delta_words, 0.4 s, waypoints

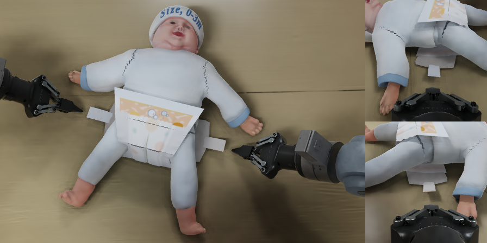R 115 938 256, -67 69 28, 36 -2 93, 0. L -232 933 350, 72 69 -5, -11 4 -99, 0. Camera 948, 0 94 33, 100 0 0

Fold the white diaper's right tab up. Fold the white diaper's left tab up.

R left 1 away 1 tipaway 0 L right 4 down 2 near 1 tipaway 0
